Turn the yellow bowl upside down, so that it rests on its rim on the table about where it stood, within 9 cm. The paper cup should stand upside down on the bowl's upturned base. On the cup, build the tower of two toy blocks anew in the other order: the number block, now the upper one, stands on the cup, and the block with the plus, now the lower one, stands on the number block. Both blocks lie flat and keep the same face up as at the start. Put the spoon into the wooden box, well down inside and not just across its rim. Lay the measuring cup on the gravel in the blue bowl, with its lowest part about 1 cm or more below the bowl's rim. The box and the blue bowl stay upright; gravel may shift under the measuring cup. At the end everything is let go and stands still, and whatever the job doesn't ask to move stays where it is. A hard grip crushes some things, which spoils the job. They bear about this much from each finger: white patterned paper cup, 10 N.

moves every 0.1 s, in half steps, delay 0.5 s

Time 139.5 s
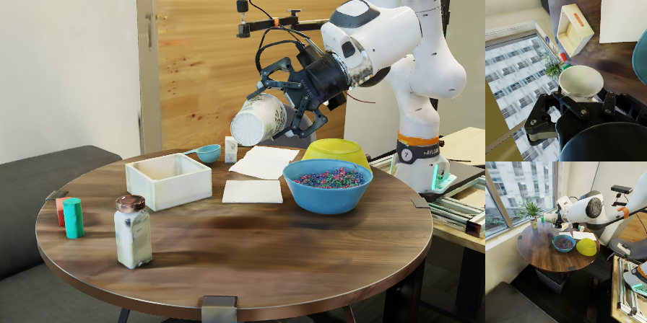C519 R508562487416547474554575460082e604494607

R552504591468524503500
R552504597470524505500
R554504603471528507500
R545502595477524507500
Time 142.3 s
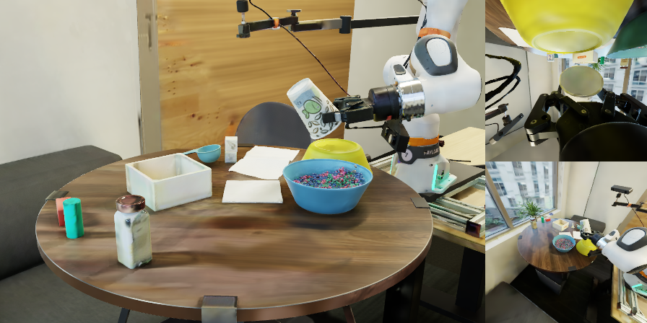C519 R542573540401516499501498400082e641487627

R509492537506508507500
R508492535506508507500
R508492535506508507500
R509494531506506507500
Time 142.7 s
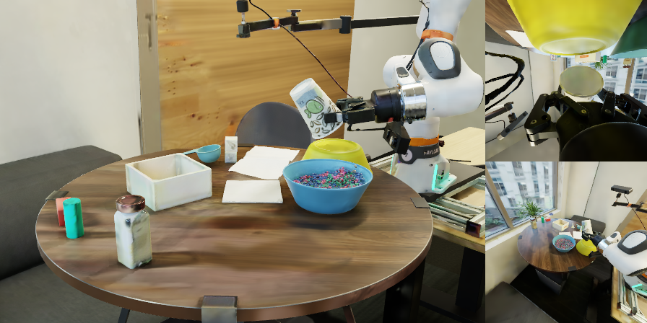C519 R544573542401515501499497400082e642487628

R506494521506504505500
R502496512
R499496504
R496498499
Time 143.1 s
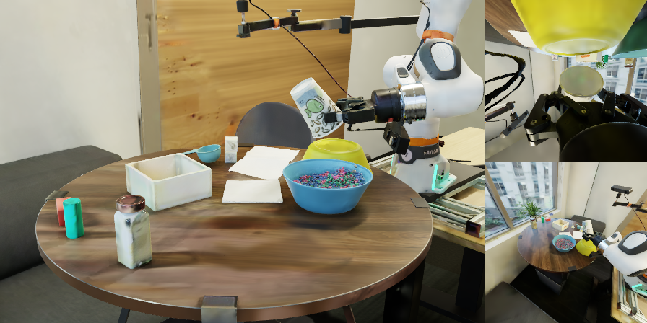C519 R544573544401513503497498400082e643487628

R497500497
R497502497
R497502497
R497502497
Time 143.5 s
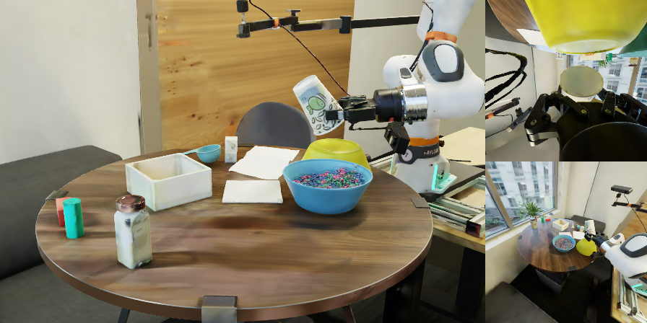C519 R545572547401511504496499400082e644487629

R501516496
R505528496
R505538496
R503542497
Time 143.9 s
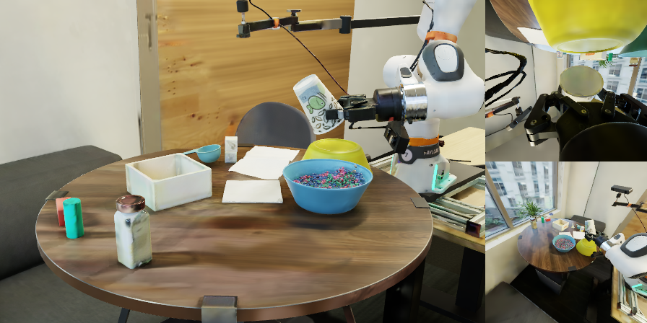C519 R545572547401511504496500400082e645487629

R501538498
R499532496
R507528494494500500500
R512526492494498500500
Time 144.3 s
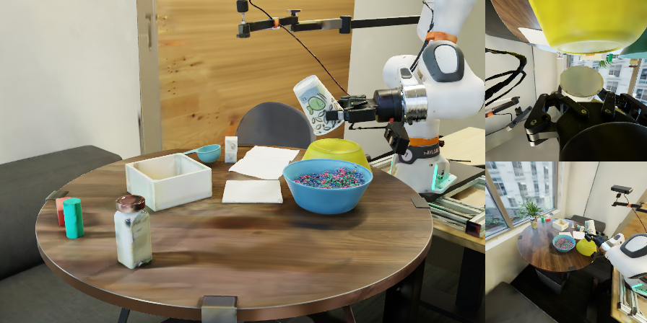C519 R546573547401511504496502400082e644487628

R519526492492498500500
R521528494492498500500
R522530496492500500500
R522532498494500500500
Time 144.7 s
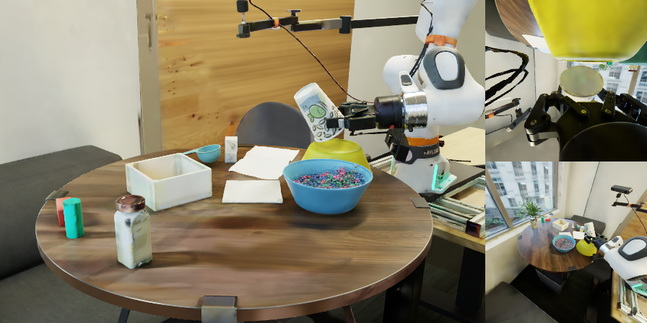C519 R546577548401512506495503400082e641487626

R518530497
R512526498
R508520498494500500507
R508514498494500500507
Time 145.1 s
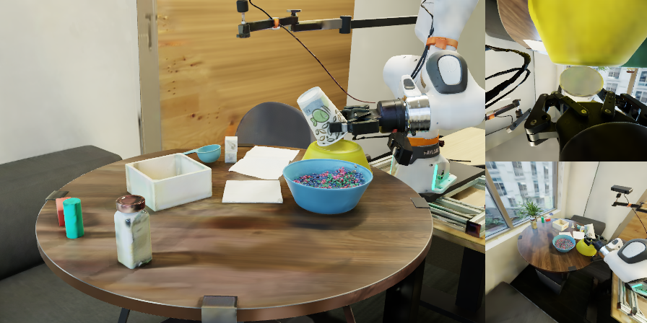C519 R548579547401511505496503400082e640487624

R508510498492500502505
R507510496492498502500
R507508496494498502500
R505508496
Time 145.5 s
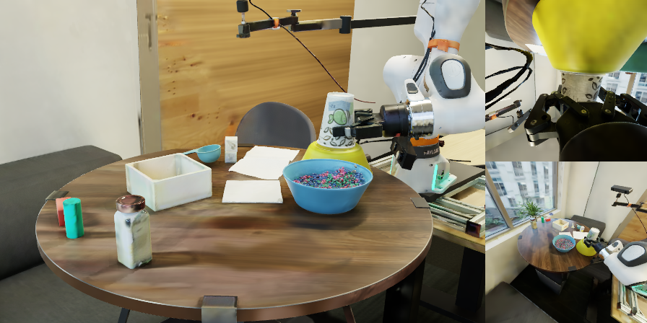C519 R549582547401512505495503400083e639487623

R501502498
hold
hold
R498498499
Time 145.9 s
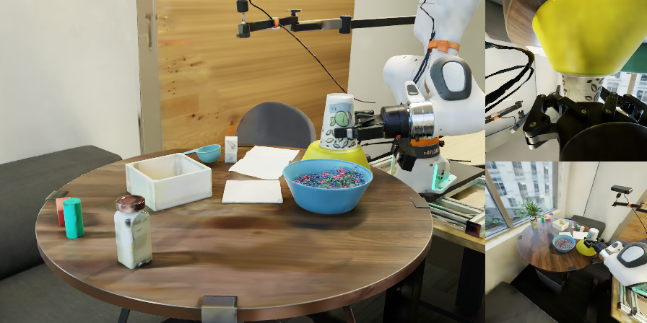C519 R550583547401512505495501400088e638487622

R498458499
R498418499
R510374499
R525346499
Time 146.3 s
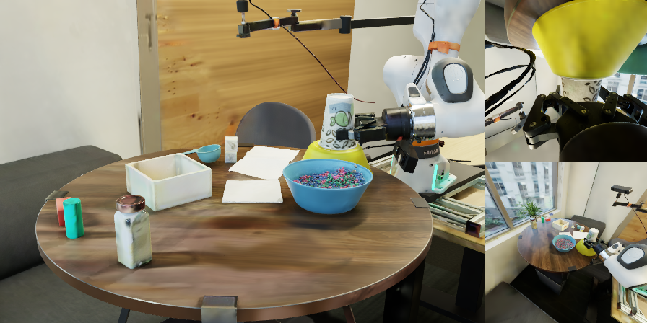C519 R551584547401512505495500400088e638487623

R514348504499506482460
R494362508496510466460
R457402511495514454460
R428438509493512450460
R430472504496508457470
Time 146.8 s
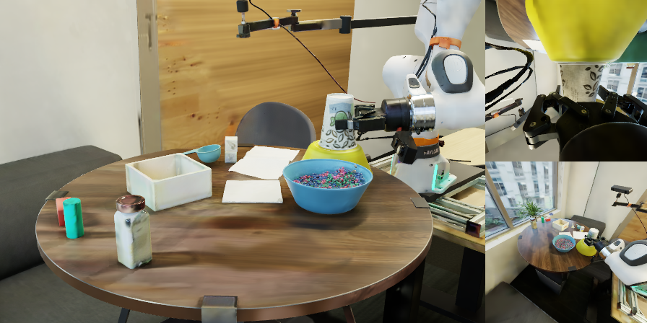C519 R550572546401510505495499400088e644488629

R423500500497508455481
R419514495496508453491
R428514490498506459500
R419516487498506457500
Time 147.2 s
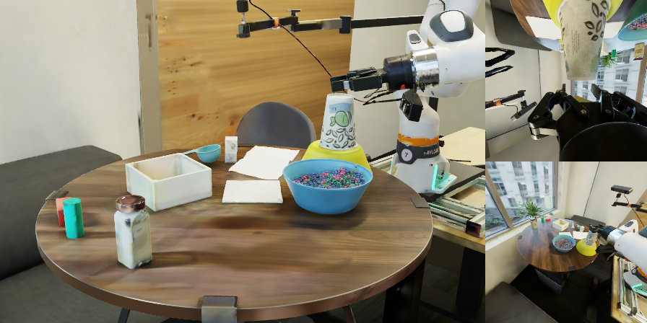C519 R547555549404525512487497401055e652489641

R412520484496504453500
R422518484496502459500
R413518482494502458500
R411520481493502456500
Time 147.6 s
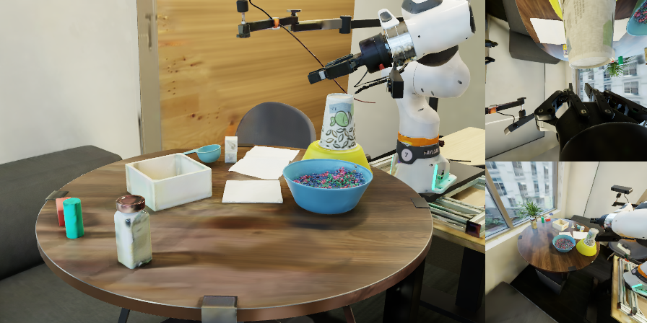C519 R537555551411543517480497402036e648488641

R421518480492500461500
R413518480492500461500
R406520480492500459500
R413518480491500461500
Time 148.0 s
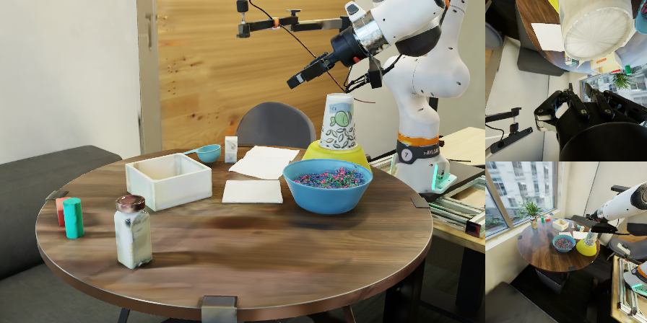C519 R526558552422559520475500403036e639487636

R404518478489500462500
R400522480489500462500
R403520481489498464500
R397524483489498464500
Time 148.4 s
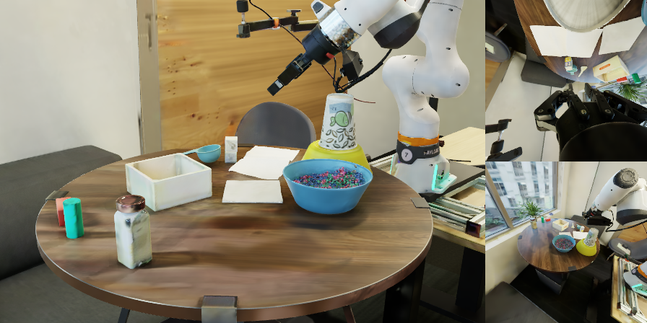C519 R516563553436574521471503404036e630486630

R395524485489500464500
R394526486489500464500
R416514483490500474500
R414518484489500476500
